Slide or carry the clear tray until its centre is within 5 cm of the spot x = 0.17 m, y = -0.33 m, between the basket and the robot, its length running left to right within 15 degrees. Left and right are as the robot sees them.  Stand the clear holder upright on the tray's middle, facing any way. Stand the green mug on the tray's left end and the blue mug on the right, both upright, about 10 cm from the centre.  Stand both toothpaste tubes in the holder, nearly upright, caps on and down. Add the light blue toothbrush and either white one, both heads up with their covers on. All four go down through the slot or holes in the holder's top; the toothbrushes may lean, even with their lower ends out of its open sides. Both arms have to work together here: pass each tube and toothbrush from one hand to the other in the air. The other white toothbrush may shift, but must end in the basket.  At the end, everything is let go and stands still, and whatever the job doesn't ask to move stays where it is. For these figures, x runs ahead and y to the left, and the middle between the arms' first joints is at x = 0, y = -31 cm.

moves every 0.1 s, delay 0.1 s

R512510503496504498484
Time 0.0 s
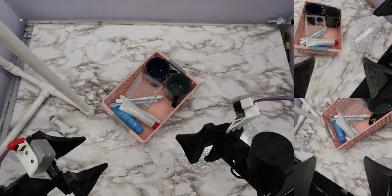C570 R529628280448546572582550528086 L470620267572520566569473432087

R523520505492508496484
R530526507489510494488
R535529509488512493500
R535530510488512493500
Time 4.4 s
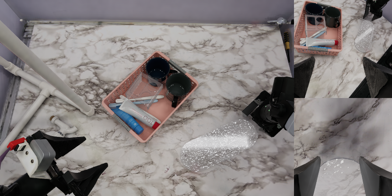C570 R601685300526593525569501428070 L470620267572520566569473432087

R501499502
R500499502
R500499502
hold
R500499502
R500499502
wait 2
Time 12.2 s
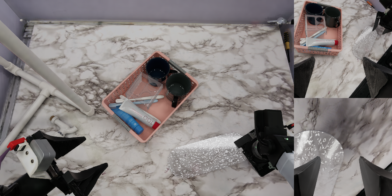C570 R589682268533594506550488414070 L470620267572520566569473433087

R512488560516494502500
R510486557517494502500
R507488551517496502500
R505490545517498502500
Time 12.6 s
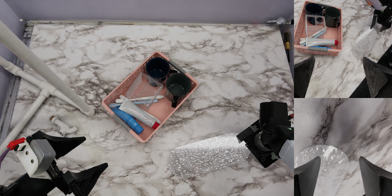C570 R592684274531595508555488417070 L470620267572520566569473433087

R504491542516499501500
R504494541516500501500
R504496541516501501500
R504499541516501501500
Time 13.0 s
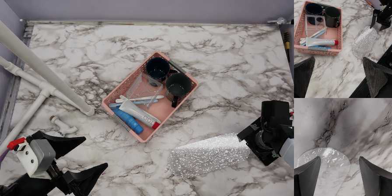C570 R593685275530595509557489419070 L470620267572520566569473433087

R504500541516501501500
R504500541515502501500
R504500540515502501500
R504500540516502500500
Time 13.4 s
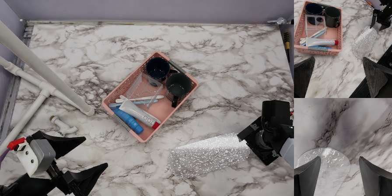C570 R593685275530595509559489420069 L470620267572520566569473433087

R504500539516503500500
R504500539516503500500
R504500539516503500500
R504500539516503500500
R504500539516503500500
R504500539516503500500
R504500539516503500500
R504500539516503500500
R504500539516503500500
R504500539516503500500
R500500500500500500500
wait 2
R500500503
R500492501
R500484498499501500500
R500480507503501500500
R501476518508501500500
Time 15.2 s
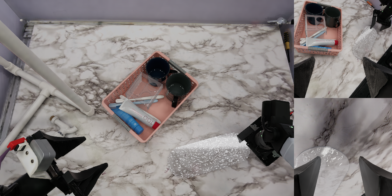C570 R593685273529596506559487420069 L470620267572520566569473433087

R504477536516502499500
R506478549522503499500
R506479555524503499500
R506480553524503499500
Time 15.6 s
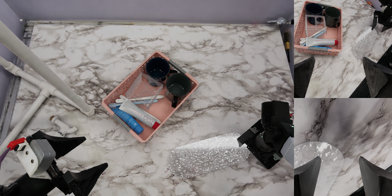C570 R592684271528596503559485421069 L470620267572520566569473433087

R506482553523503499500
R506485551522504499500
R505486549521504500500
R505489545519504500500
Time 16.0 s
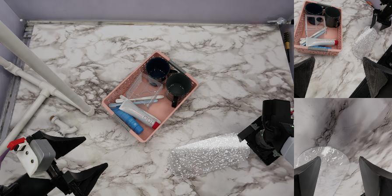C570 R593684275529595508559489420069 L470620267572520566569473433087

R504491540517504500500
R503493537516504500500
R503494534515504501500
R503494534515504501500
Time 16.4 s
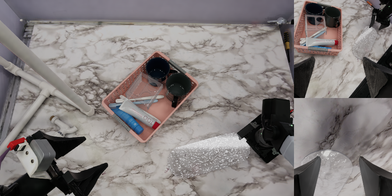C570 R593685277530595510559490420069 L470620267572520566569473433087

R503494533515504501500
R503494533515503501500
R503494533515503501500
R503494533515504501500
R503494533515503501500
R502494531514503500500
R502494528513503500500
R501493525511502500500
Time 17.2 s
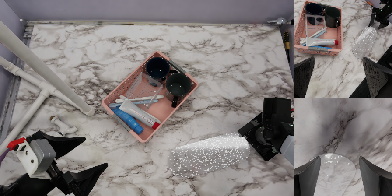C570 R594685280530594514557494418069 L470620267572520566569473433087

R501493519509502501500
R500493513506501500500
R501494508504500500500
R501495505
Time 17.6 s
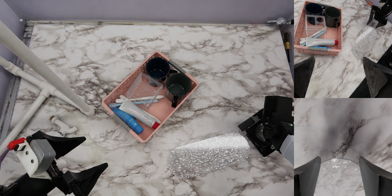C570 R594685284530593520556500417069 L470620267572520566569473433087

R500495503
R500495502
R501495502
R501496502
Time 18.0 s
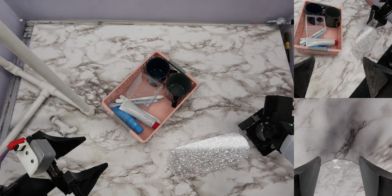C570 R594685285530593521556501417069 L470620267572520566569473433087

R500497500
R500498499
R500498498
R500499498
R500499498
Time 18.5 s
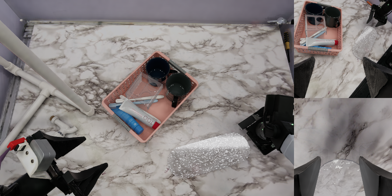C570 R595684286530593522556502417069 L470620267572520566569473433087

R500500498
R500501498
R500501498
hold
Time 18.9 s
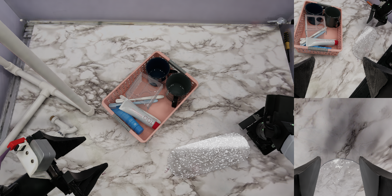C570 R594684286530593522556502417069 L470620267572520566569473433087

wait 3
R500504500
R500506501500501499500
R500509500
R499512499
R499513498
R499516496
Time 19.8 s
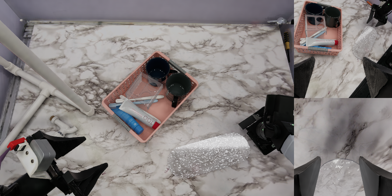C570 R595684286530592523556502417069 L470620267572520566569473433087

R499518493497501500500
R498518493497501500500
R498516494
R498515494
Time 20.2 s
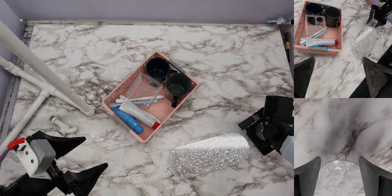C570 R595685286531592523556502417069 L470620267572520566569473433087

R499514494
R499513495
R499512495
R500506498
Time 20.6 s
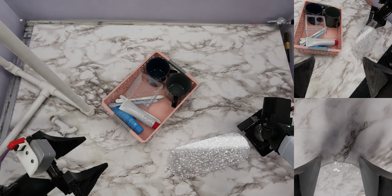C570 R594687285530593522556501417069 L470620267572520566569473433087

R500506498
R500506498
R500506498
R500506498
R500506498
R500506498
R500506498
R500506498
R500506498
R499504496
R498501495
R496501493
R494501492499502500500
R490501488499503500500
R487501485499504501500
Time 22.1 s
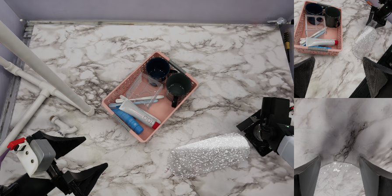C570 R594687285532592522556500417069 L470620267572520566569473433087

R484502479498506502500
R484502474497508503500
R485502470496509503500
R485503466495510503500
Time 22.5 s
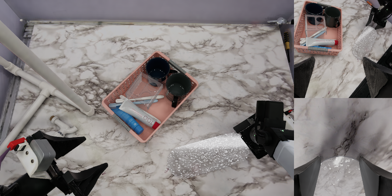C570 R591687283533592523553502415069 L470620267572520566569473433087

R484503464495510503500
R484503463494510502500
R485503462494510502500
R486503462493511502500
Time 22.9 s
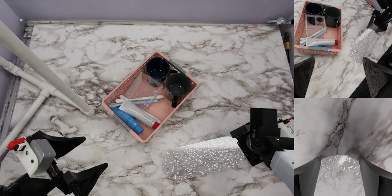C570 R586686278533592522547504412069 L470620267572520566569473433087

R486503462494511502500
R486503462493511501500
R486503462494511501500
R487503462493511500500
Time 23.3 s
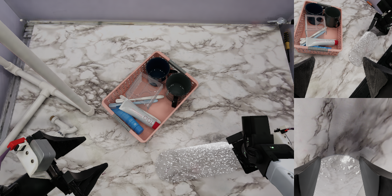C570 R582686272534592519540504409070 L470620267572520566569473433087

R487503463493511500500
R486503465493510500500
R485503468494509500500
R484503470494509500500
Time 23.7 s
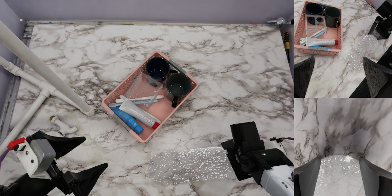C570 R576686267535592517534504406070 L470620267572520566569473433087

R482503472494508500500
R482503474494508500500
R481503475494508501500
R481503477494508501500
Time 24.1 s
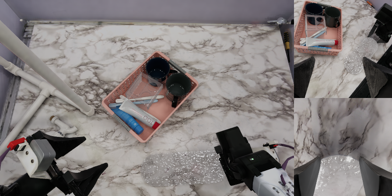C570 R570686263536592516531504405070 L470620267572520566569473433087

R479503479493508501500
R477503481493507502500
R475503484493506503500
R474502487494505504500
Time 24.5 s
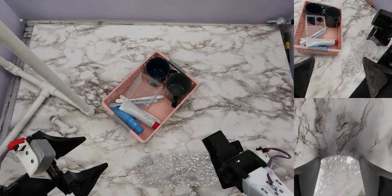C570 R565686261539591515530503405070 L470620267572520566569473433087

R472502491495504504500
R471502494495502505500
R470501498496502505500
R469501500497502506500
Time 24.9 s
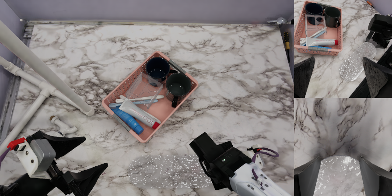C570 R559687260541590513531500405070 L470620267572520566569473433087

R467501502497502506500
R467501503497501505500
R467501503497501505500
R468501503498500505500
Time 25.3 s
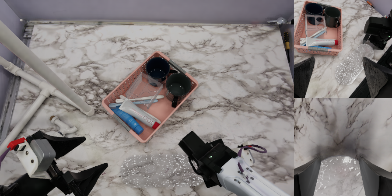C570 R552687262540591513532500405070 L470620267572520566569473433087

R470500502497500504500
R471500501497500504500
R481498499496500503500
R493495496495500502500
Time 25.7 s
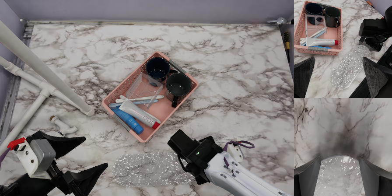C570 R546687264539591514534500406069 L470620267572520566569473433087

R499483499497501502500
R500471502498502503500
R499472502499501503500
R501476501499501503500
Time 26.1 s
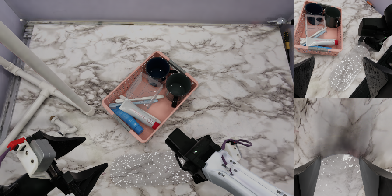C570 R543685265536592513533500406069 L470620267572520566569473433087

R504485495
R505490493496499499500
R505490494496499499500
R505490495497499499500
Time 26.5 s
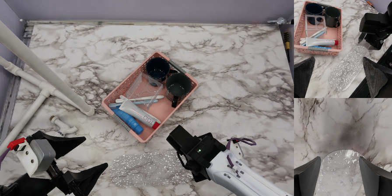C570 R543682266535593514533502406069 L470620267572520566569473433087

R504491496
R502493498
R501496498
hold
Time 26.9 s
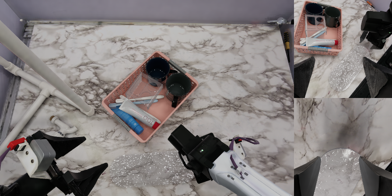C570 R544680265535593512533500406069 L470620267572520566569473433087

hold
hold
hold
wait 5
R497497508500492500460 L489502503499495500500
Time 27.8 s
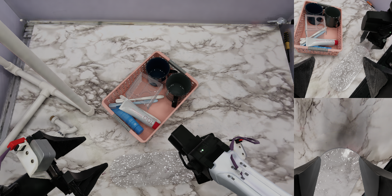C570 R544680264535593512534499406069 L470620267572520566569473433087

R495494514499484500460 L478504506498490501500
R491489523499477500468 L465503510499484501500
R489488528500473499494 L456503512499480500500
R489489530500472498500 L454502513499479500500
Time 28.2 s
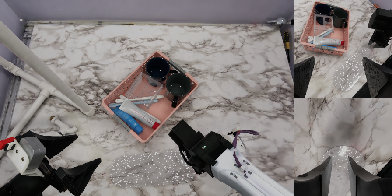C570 R543676268532593515545499411027 L464620270565520573576473440087

R490492530500471497500 L454502513499480500500
R494496524500477496500 L468504508498486500500
R494496524500478496500 L470502508499487500500
R493495525500478497500 L470500508500487500500
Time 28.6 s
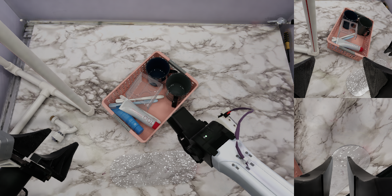C570 R540672275527594522565500424026 L449620276544520587588473461087

R494496524501482497500 L473499507500489500500
R493495526501482498500 L467499509501486501500
R491495526501481498500 L467499509501486501500
R491497523501483499500 L472499509501488501500
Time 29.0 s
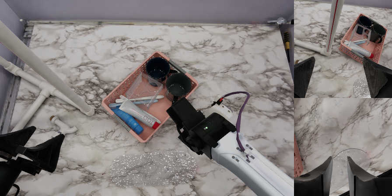C570 R538669281524594526577499436026 L439620279530520593593473476087

R489496525501482500500 L467499511501486501500
R489495526501481500500 L466499514501485501500
R489496525501484500500 L469499513500486501500
R487495528501481500500 L464499514500484501500
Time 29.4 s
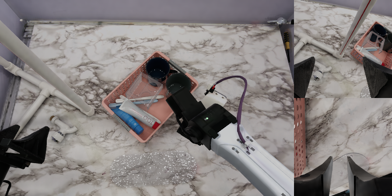C570 R537666288519593530586499449026 L429620282514520597596473492087

R486495529501477500500 L461498515501482501500
R484494530500473500500 L468496512502486501500
R484495530500470500500 L480495508502491501500
R483496529500469500500 L492495504502496501500
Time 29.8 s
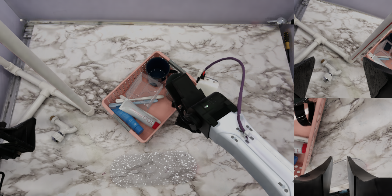C570 R534663295513593533594499467026 L420621286500522598596473506087

R483497530500469500500 L496494503503498501500
R482498531501469501500 L496494502503498500500
R481499532501469501500 L497495502
R481501530501469501500 L498496502
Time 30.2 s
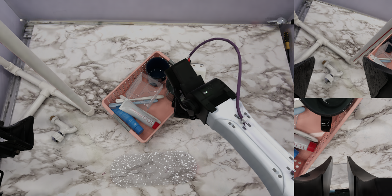C570 R531660303504594535600498494026 L419621286498521598596473507087

R480502530501469501500 L498498501
R481504529501469501500
R482505528501469501500
R486506520501477501500
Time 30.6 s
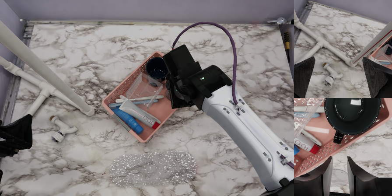C570 R527659311494594535598499521026 L418620287497519598596473508087

R487507517500479501500 L499502500
R488508515500482501500 L500502500
R487508517500482502500 L500502500
R490509513500487502500 L501502500
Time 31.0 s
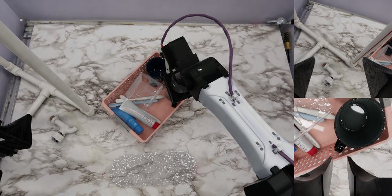C570 R525659316487593533592499539026 L418620287497519598596473508087

R491509511500489501500
R491508510500490501500
R489507513500490502500
R489508513500490502500
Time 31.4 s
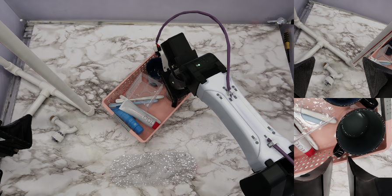C570 R524659319484593532588499548026 L418620287497519598596473508087

R490509513500490502500
R491509511500491501500
R492508508500493502500
R493507506499495502500
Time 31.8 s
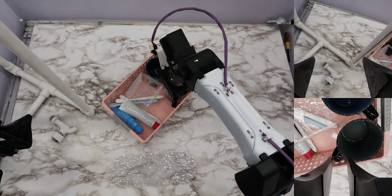C570 R522660321481593531584499555026 L418620287497519598596473509087

R494507504499497502500
R494507505
R494508505
R495507505
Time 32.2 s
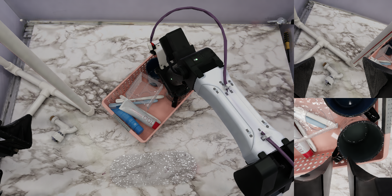C570 R522660321480593530582499557026 L418620287497519598596473509087

R496504504
R496499504
R497497504
R497497504
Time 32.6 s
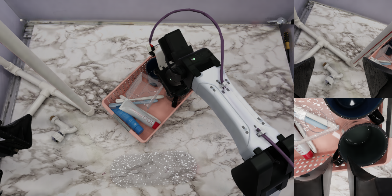C570 R521662322480594528582501557026 L418620287497519598596473509087

R499498503
R500498501
hold
hold
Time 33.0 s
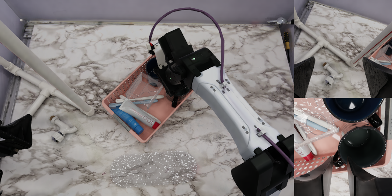C570 R521662323479593529582501557026 L418620287497519598596473509087

hold
R497506503501500500500
R495512507502500501500
R495512507
R496518504
R499524499
R500528496497500498500
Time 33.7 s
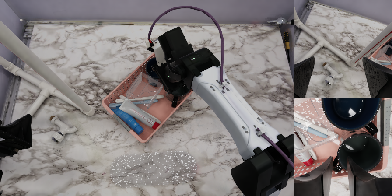C570 R519662326476591534582500557026 L418620287497519598596473509087

R501525495496500497500
R501522495496500497500
R501520495497500498500
R501521494497500498500
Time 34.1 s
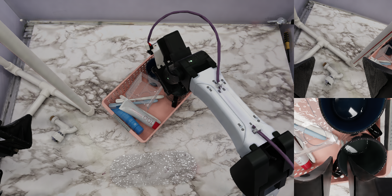C570 R519665326477592533582500557026 L418620287497519598596473509087

R502522493497500498500
R502521493496500498500
R502517494497500498500
R502514494497500498500
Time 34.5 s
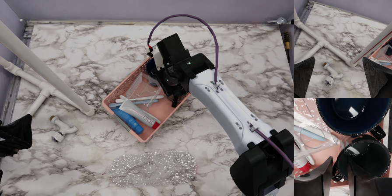C570 R519668325477592532582500557026 L418620287497519598596473509087

R502514494497500498500
R502514493496500498500
R503515493496500498500
R503515492496500497500
R502513493497500498500
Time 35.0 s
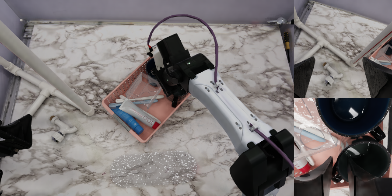C570 R519669325477592532582500557026 L418620287497519598596473509087

R501509495
R500503498
hold
R499498501
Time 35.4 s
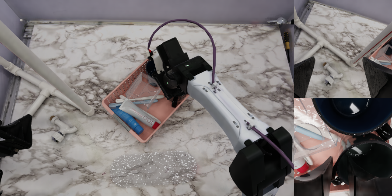C570 R520672324479593529582501557026 L418620287497519598596473509087

hold
hold
hold
hold
R500499500500500500474
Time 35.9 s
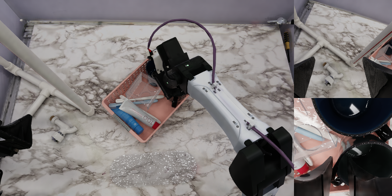C570 R520672324478593530582501557026 L418620287497519598596473509087

R501499500500500499474
R500499500500500499485
R501499500500500499494
R501499500500500500494
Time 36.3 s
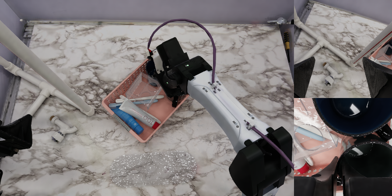C570 R520672324478593530582501557007 L418620287497519598596473509087

R501499500500500500494
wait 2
R501497498499500499494
R502496497
R503484494
R504473490
R505454487500501500494
R505436487503501501494
R503420485505500503494
R503430487506500503494
